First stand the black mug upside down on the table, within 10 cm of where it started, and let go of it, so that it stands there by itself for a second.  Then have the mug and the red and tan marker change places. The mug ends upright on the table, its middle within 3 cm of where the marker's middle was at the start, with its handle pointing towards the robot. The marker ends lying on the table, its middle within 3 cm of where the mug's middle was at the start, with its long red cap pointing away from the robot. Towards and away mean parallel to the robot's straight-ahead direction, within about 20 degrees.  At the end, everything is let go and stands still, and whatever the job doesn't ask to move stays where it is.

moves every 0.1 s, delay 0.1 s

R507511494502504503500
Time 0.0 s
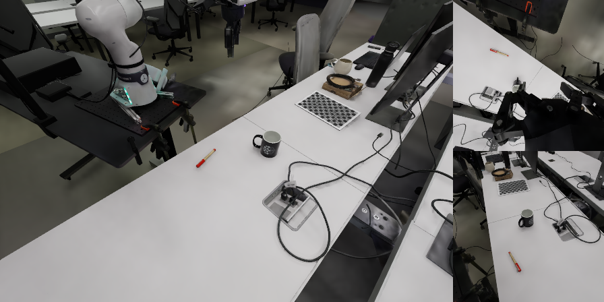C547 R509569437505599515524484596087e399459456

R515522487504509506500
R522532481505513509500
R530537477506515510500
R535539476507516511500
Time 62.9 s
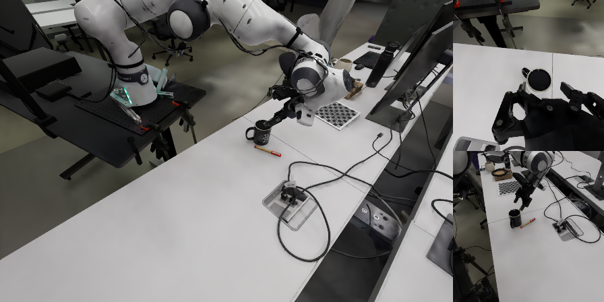C547 R549635421451576542565500576087e479534424

hold
hold
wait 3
R498515499500502501500
R498529497500504501500
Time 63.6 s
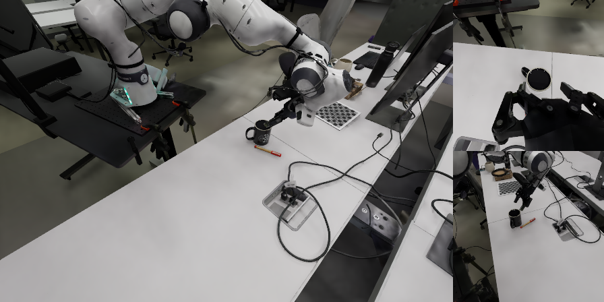C547 R549636421451577542565500576087e479535424

R498531497500505500500
R496532500500504500500
R495527504
R495520506
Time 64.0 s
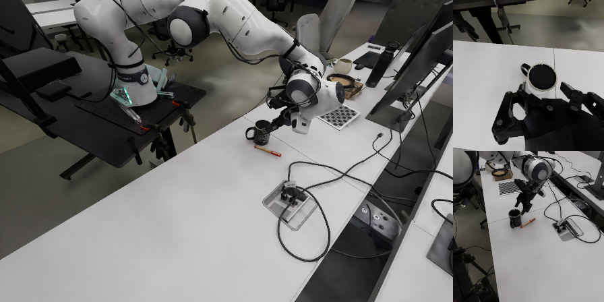C547 R548645421453576544568499574087e478538423

R492513509
R490508510
R489504511
R488500510
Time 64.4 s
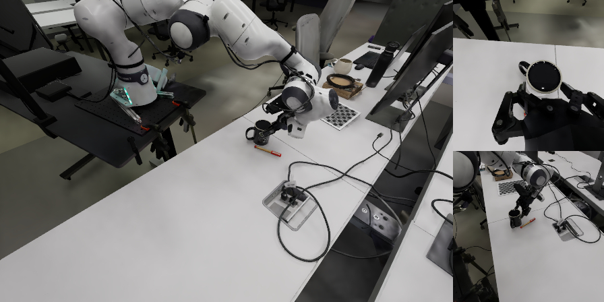C547 R547651423454576545569498573087e478540423

R488496509
R488494508
R487494508
R487494508
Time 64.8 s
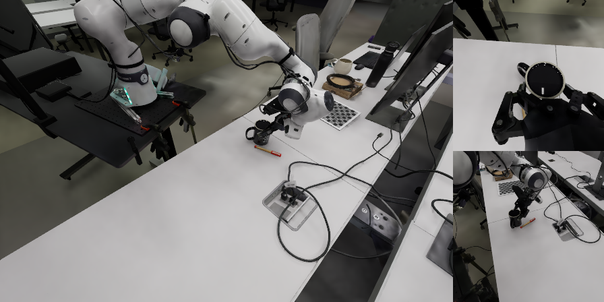C547 R545653425454576545569498572087e478538423

R489494506
R491493504
R493492503
R494491502
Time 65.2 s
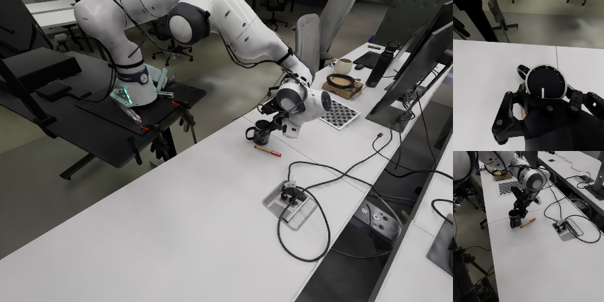C547 R543654426454576546569498572087e478536423

R494492502
R494493501
R495495500
R496498499
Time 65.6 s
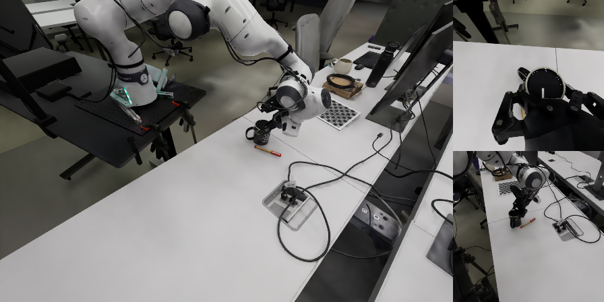C547 R542651427454576545569499573087e478533424

R498501499
R499502499
R500502499
R501502499
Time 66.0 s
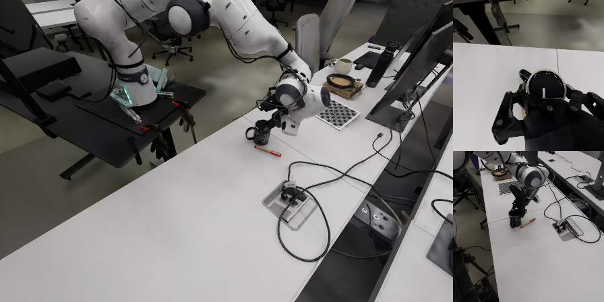C547 R542651427453576544568500573087e478531424

R502501500
R502501500
R502501500
R502501500
R502501500
R502501500
R502501500
R502501500
R502501499
R502501499
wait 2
R500502500
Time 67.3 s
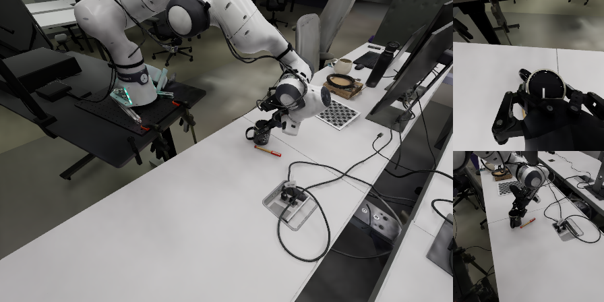C547 R542651426453577544568500573087e478531424

R499502500
hold
hold
hold
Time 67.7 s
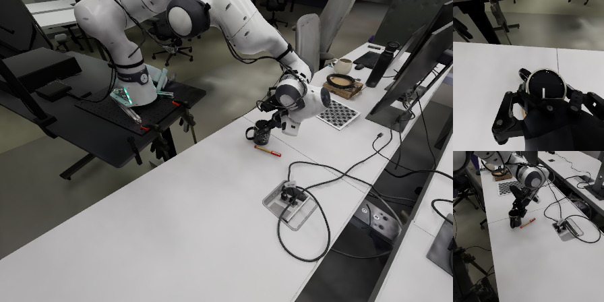C547 R542652426453577544568500573087e478532424

hold
hold
R500499500500500501460
R499499500500500501460
R499499500500500501460
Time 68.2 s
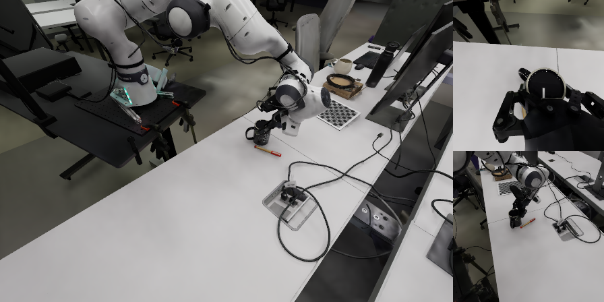C547 R542652426453577544568499573083e478532424

R499499500500500501460
R499499500500500501460
R499499501
R499499501
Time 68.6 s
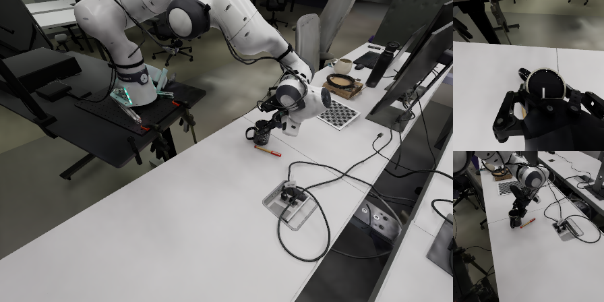C547 R542652426453576544568499573083e478533424

R499499500
R499500500
R500492501497501499490
R500485501494502499490
R501477504487504497490
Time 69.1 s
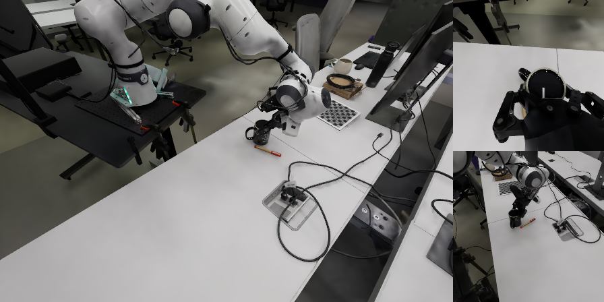C547 R542651427453576544568500573083e478532425

R501469506480506495490
R500468508476508494490
R496468509473508493490
R492474509472508493490
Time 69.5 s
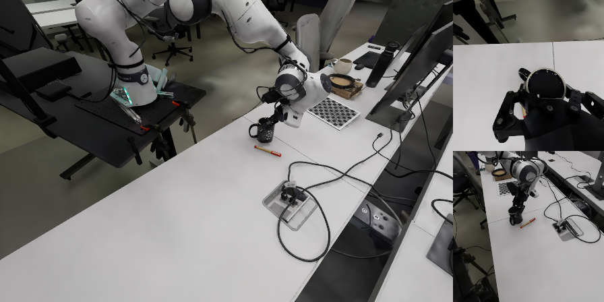C547 R547647429460586532574510567083e478521431

R489480508472508493490
R489485508473508493490
R491488508473508493490
R494490507474509493490
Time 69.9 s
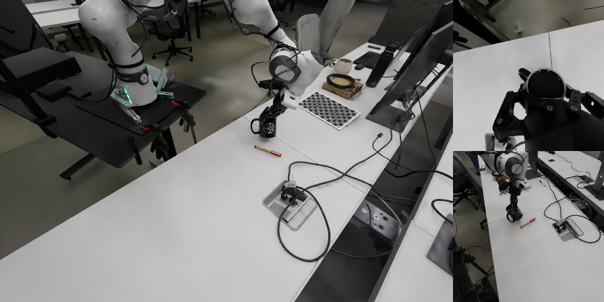C547 R549646432467594510580522556083e477511443

R497491507474509492490
R499492507474508492490
R500493506474508491490
R502494506474508491490
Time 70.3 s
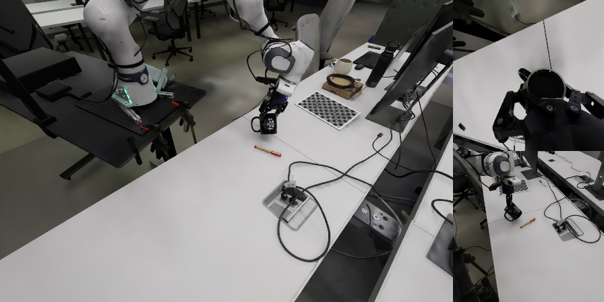C547 R550646435472595488586531542083e477508455

R503496506475508491490
R505499505475508491490
R507504504475507491490
R508508502474507491490
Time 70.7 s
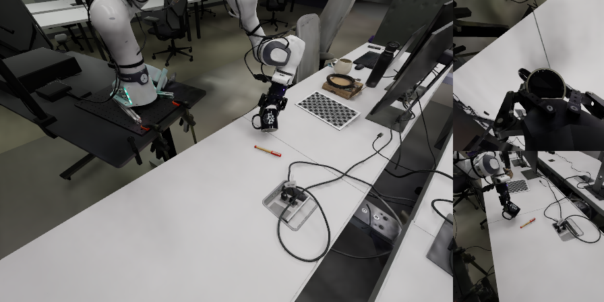C547 R551646439476592469590533527083e476509467

R511510501474507491490
R513511500474507492490
R513511498474507493490
R514512497474507493490
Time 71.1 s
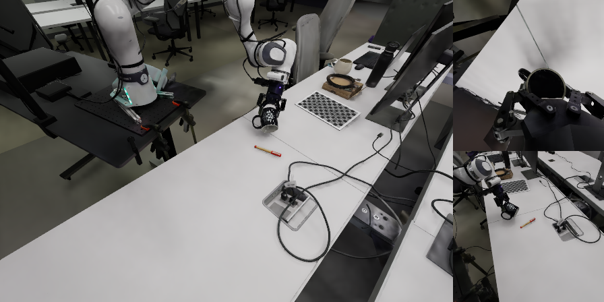C547 R553649441479583448594531511083e475517479

R514513495473507493490
R513513494476506493490
R512512493478505494490
R511514492485502496490
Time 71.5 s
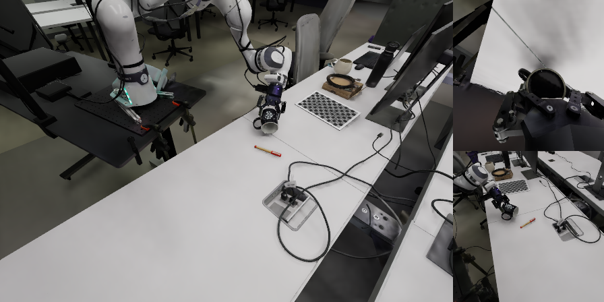C547 R554653442478570432596526496083e475531487

R509513491491500498490
R508509490495499499490
R506506489497500500490
R505504490
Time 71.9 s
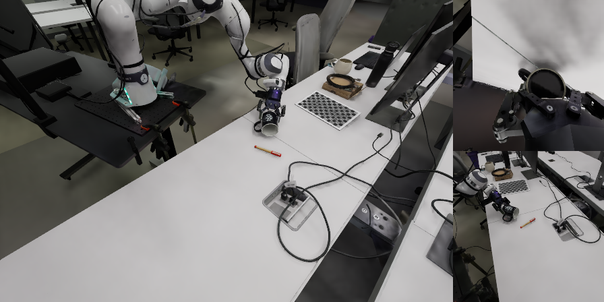C547 R556658442479563425597523492083e475541488

R504503492
R503504492
R502506492
R501506492
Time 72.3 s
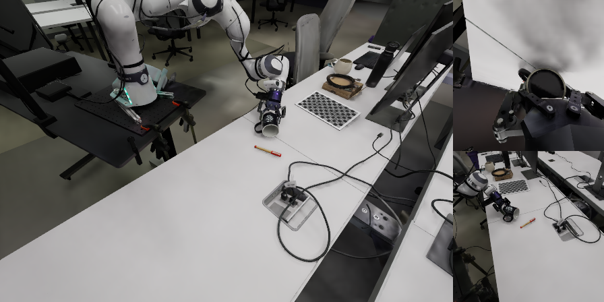C547 R557659442479563425597522492083e475543488

R501507492
R501505492
R501503492
R501503492
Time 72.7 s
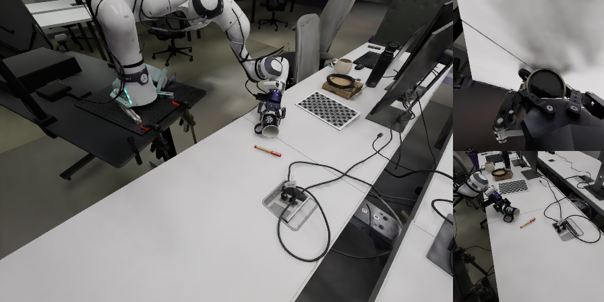C547 R557660442479562424597523492083e476545488

R500503493
R500503493
R500503493
R500503493
R500503495
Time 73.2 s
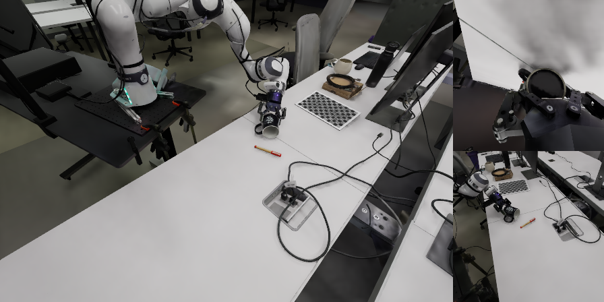C547 R557660441479562424597522491083e476545487

R500503498
R499503501
R499503502
R498503503
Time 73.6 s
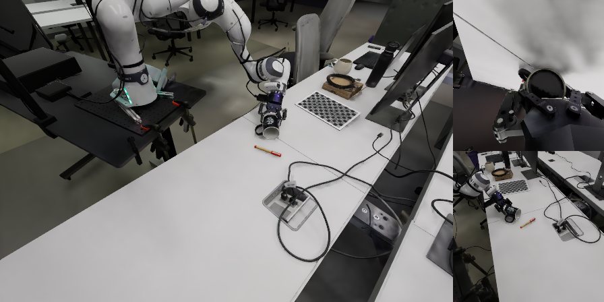C547 R557660439479562424597523491083e476545486

R498503503
R499501501501499500514
R501499500
hold
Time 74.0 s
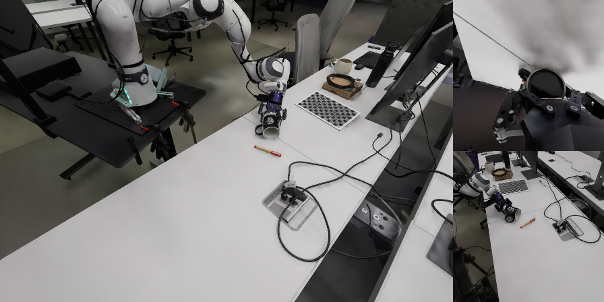C547 R557660439479562424597523491085e476545486

hold
R505484498502500499500
R509469497504500499500
R509463497511502499500
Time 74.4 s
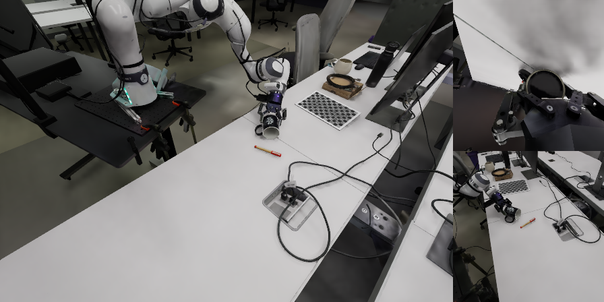C547 R558660440479563425597523492087e477544485

R507460496519504499500
R501467496525506499500
R495475497529508499500
R490482498530508499500
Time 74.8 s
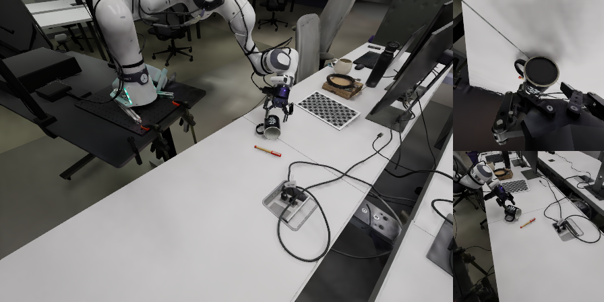C547 R563652438479573435597521493087e478535481

R487487500530508499500
R486491501530507499500
R486493501530507499500
R487494500529507499500
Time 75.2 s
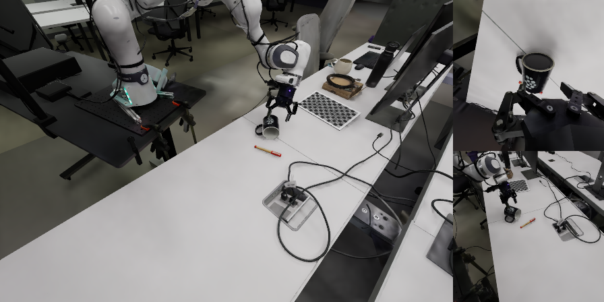C547 R563649436477590463597522492087e480522468

R488494499529507499500
R489494499529507498500
R489495499529507498500
R489496499529507498500
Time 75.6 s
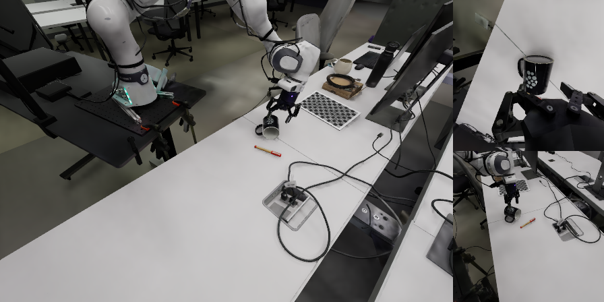C547 R562648433476597492597523492087e480518455

R490498499528506498500
R489499500528506498500
R489500501528507499500
R489502503528507499500
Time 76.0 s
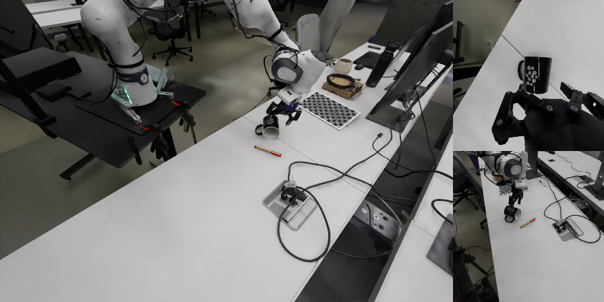C547 R562649431480596520597522492087e479517441

R491505503528507499500
R492514504528506499500
R493521505526506499500
R495524506521505500500
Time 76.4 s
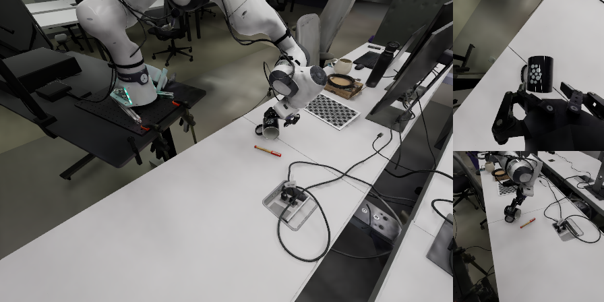C547 R559649430484588546597522492087e478520430

R496524507514503500500
R498522508508502501500
R499518509505501501500
R499515509504501502500
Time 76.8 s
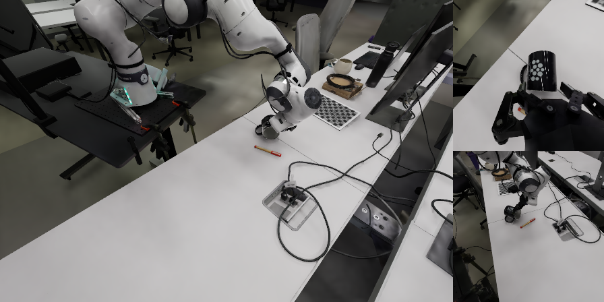C547 R558655430487583555597521492087e477526424

R498514508503501502500
R496514506503501502500
R496515505503501501500
R496513505503501501500
